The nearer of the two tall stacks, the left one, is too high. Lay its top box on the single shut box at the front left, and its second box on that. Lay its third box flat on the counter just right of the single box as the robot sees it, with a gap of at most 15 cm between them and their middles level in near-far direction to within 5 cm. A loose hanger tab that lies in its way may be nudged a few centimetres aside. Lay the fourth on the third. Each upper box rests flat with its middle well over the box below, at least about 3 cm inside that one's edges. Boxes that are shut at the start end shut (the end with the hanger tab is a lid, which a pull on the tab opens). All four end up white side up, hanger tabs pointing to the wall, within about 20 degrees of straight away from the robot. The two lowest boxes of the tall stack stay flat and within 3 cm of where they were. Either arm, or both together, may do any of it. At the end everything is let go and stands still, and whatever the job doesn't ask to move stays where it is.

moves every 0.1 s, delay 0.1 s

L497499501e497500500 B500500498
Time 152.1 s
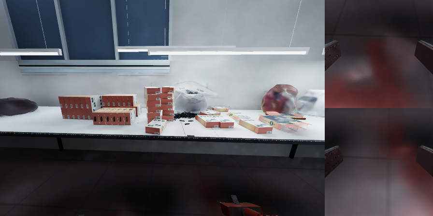C514 R600681383499568573600501501094e607642259 L398694366498567575600502501094e396644240 E500513

R496498501 L490495503502502502500e491499500
R496498501 L479489506504504504500e481497499
R498499501 L468482510505506506500e471494500
R498499501 L459473514507508508500e462491502
L453462516509509510500e455486502
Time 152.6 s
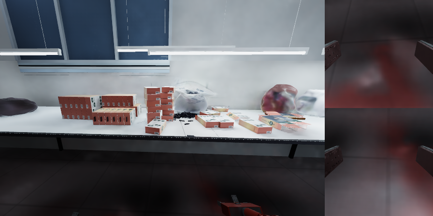C514 R600681383499568573600501501094e607642259 L388689368499563578599510493094e386642240 E500513

L449450519511510512500e449481502
L448438521513511514500e445475503
L450425522514512516500e443468504
L455412523516513518500e443461506
L463400523518513519500e445454507
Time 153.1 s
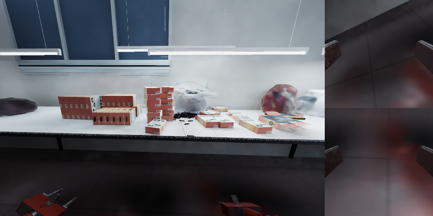C514 R600681383499568573600501501094e607642259 L364662378502547588591535479094e362631241 E500513

L474390520519514519500e449448508
L486383517520514520500e453442509
L499380513520514520500e459438509
L512382508520514521500e466436510
L523385503520513519500e474436510
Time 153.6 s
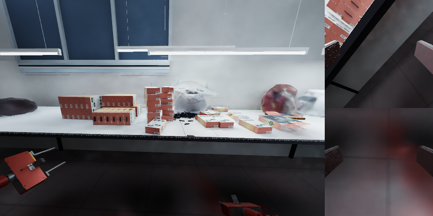C514 R600681383499568573600501501094e607642259 L354598388517514598560577479094e335599246 E500513

L533393498519512518500e481437510
L540403494517512516500e487439509
L543416491516511516500e493444509
L544430489514510515500e498452508
L540441489512508509500e500457506
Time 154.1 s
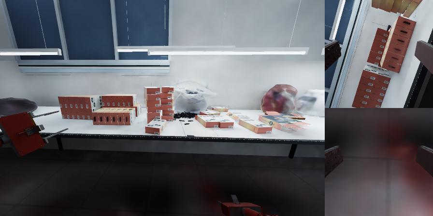C514 R600681383499568573600501501094e607642259 L372547386537491592529596498094e326569251 E500513

L534455490509507507500e502466505
L526472492506505504500e502477504
L515481494504502503500e501486502
L505491497e501495500
L501497499
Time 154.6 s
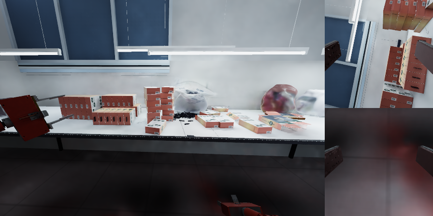C514 R600681383499568573600501501094e607642259 L386529382547484587518598508094e327554253 E500513

hold
hold
hold
B504502495
B508505490
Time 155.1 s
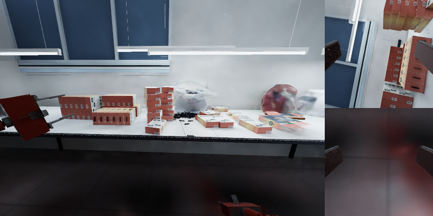C514 R600681383499568573600501501094e607642259 L386529382547484587519598508094e327554254 E500513

B513507485
B515508483
B516509481
B516509481
B516509481
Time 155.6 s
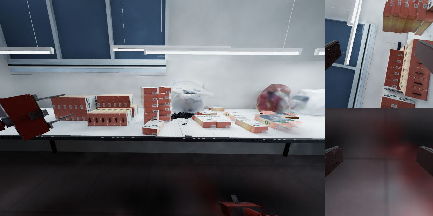C513 R597681383499568573600501500094e603642259 L383529384547484587519598508094e323554256 E500513

B516509481
B516509481
B516509481
B516509481
B516509480
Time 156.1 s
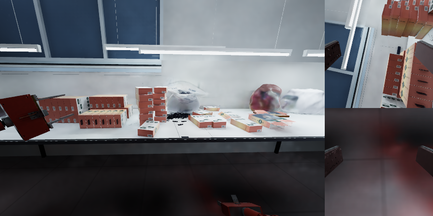C513 R600683385499568573600501501094e608643261 L386530384546484587519598508094e327555254 E500513

B516508481
B516508481
B516508481
B516509481
B516509481
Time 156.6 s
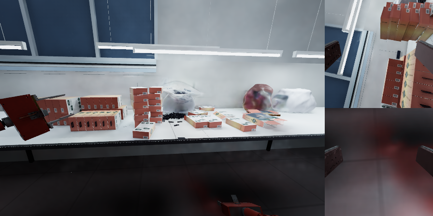C513 R600679383499568573600501500094e607640259 L386527383547484587519598508094e326552254 E500513

B516509481
B516509481
B516509481
B516509481
B516509481
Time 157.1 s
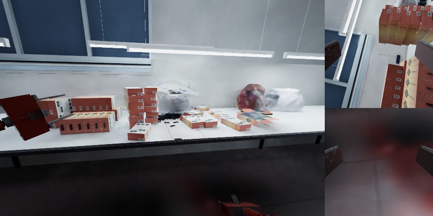C513 R598682383500568573600501500094e603642259 L383529386548484586519598508094e322555257 E500513

B516509480
B516509480
B516509480
B516509481
B516509481
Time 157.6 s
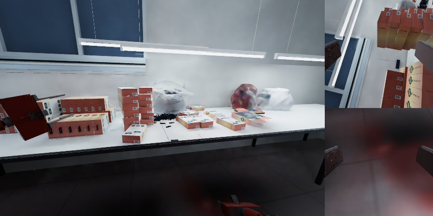C513 R597680381499568573600501500094e603641257 L383528382547484587519598508094e322553253 E500513

B516509481
B516509481
B516509481
B516509481
B516509481
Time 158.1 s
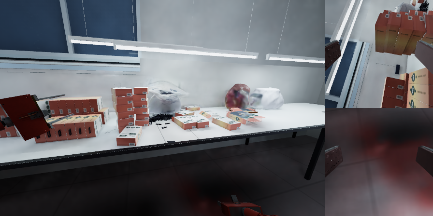C514 R597682383499568573600501501094e605642259 L383529382546484587519598508094e324555252 E500513

B516509481
B516509481
B516509481
B516509481
B516509481
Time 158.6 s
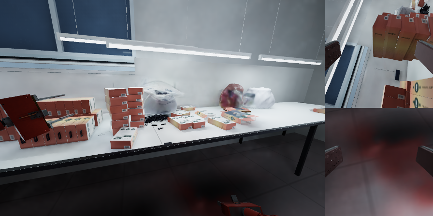C513 R601679384499568573600501501094e608639260 L387526384547484587519598508094e327552255 E500513

B516509481
B516509481
B511506486
B507504491
hold
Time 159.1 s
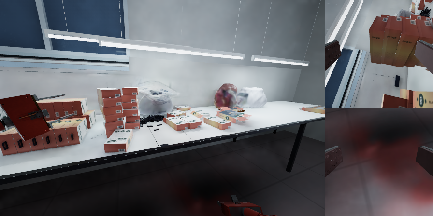C514 R601677387499568573600501501094e608637263 L387525387547484587519598508094e327550257 E500513

hold
hold
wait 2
L498500502500499501500e500497501
L493498508499497505500e502490502
L487495515499494510500e504481505
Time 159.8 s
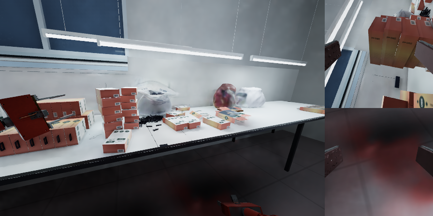C514 R599683383499568573600501500094e606644258 L385531384547485587517598508094e326554255 E500513

L482490521499490516500e507473508
L479482526498487519500e511466513
L482471530499486521500e516460518
L490460533501486520500e522457525
L502450535503485519500e529459533
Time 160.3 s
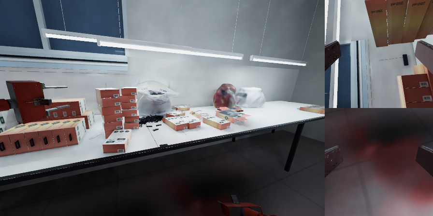C514 R599683383499568573600501500094e606644258 L375520397529498596485599507094e332539262 E500513

L516442534504486517500e535463540
L534439532506488513500e542469546
L549443530507489508500e548476550
L561450527507491504500e553485553
L568462524506494498500e557495553
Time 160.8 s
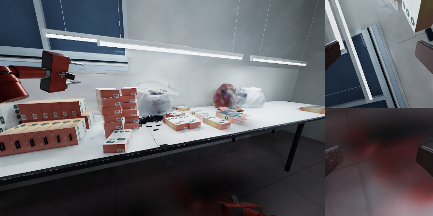C514 R599683383499568573600501500094e606644258 L389489413506492600461592510094e352523283 E500513

L568479522503495492500e559504550
L563496520501496488500e560512546
L557513518498497486500e557519540
L547527517495496485500e554523534
L541537515493496484500e550525527
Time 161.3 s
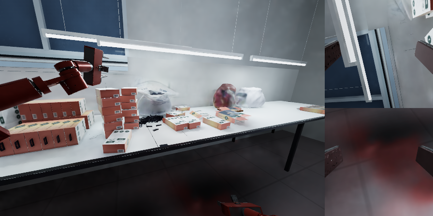C514 R599683383499568573600501500094e606644258 L420483424495489599478597509094e382527307 E500513

L533542513492497486500e543524520
L525541510492497489500e534521514
L518534507493498491500e526516509
L511522504496499495500e515510505
L504509502e506504502
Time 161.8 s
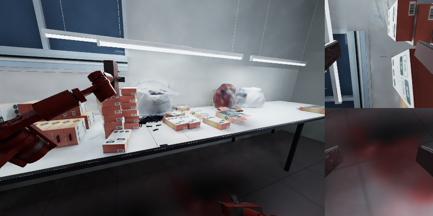C514 R599683383499568573600501500094e606644258 L434500429489503599498600497094e400537315 E500513

L500501500
hold
hold
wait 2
L499502506
L498505511
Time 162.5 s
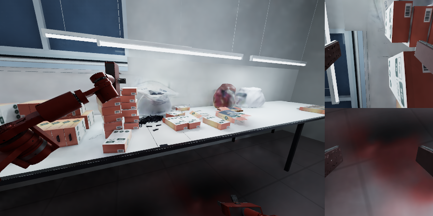C514 R599683383499568573600501500094e606644258 L434502430488504599500600496094e402538316 E500513

L498505513
L498505513
L498505512
L498506513
L499504508
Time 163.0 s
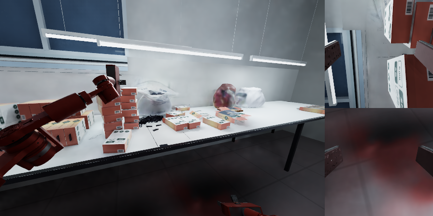C514 R599683383499568573600501500094e606644258 L432505436488504599501600496094e405539316 E500513

L500503508
L499504512
L499505513
L500505513
L500504513
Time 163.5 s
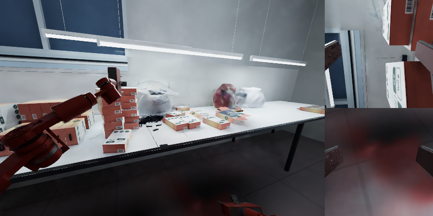C514 R599683383499568573600501500094e606644258 L431507442488504599501600496094e410540316 E500513

L501503509
L496501500
L492500494
L487500492
L486500492
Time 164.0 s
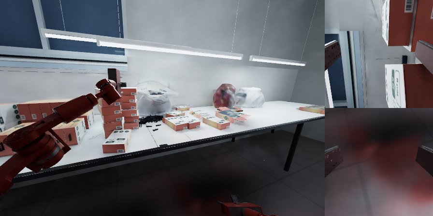C514 R599683383499568573600501500094e606644258 L430508443488504599500600496094e411541317 E500513

L490500495
L490500495
L489500493
L487500492
L487500492
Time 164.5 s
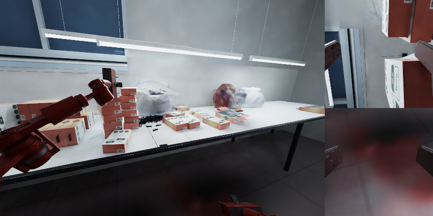C514 R599683383499568573600501500094e606644258 L425508440489504599500600496094e400542317 E500513

L490500495
L497489481
L503477466
L503475466
L502480471
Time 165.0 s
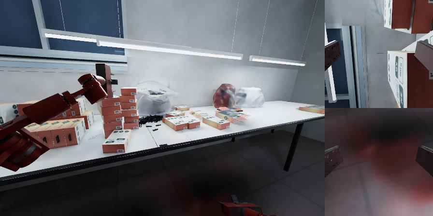C514 R599683383499568573600501500094e606644258 L423503430488505599500600495094e392540315 E500513

L503482473
L503482473
L501489484
L500497496
hold
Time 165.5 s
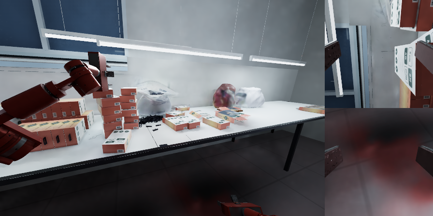C514 R599683383499568573600501500094e606644258 L424495418489504599500600496094e389536313 E500513

hold
L492509501499497500500e498504501
L473530501499489500500e492515503
L455551499501481501500e484527505
L449560494502479502500e481534505
L456553489504482502500e482532503
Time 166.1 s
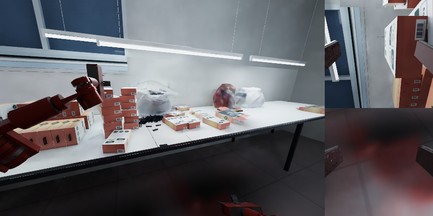C514 R599683383499568573600501500094e606644258 L411509418470504595501600497094e385542315 E500513

L472535490504488501500e488522501
L489514495501495501500e495509500
L498502499
hold
hold
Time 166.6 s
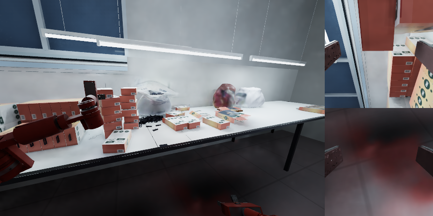C514 R599683383499568573600501500094e606644258 L401522415456500590500600500094e381550315 E500513

hold
L497500505500500500484
L495499511500501500484
L494499513500501500493
L494500513
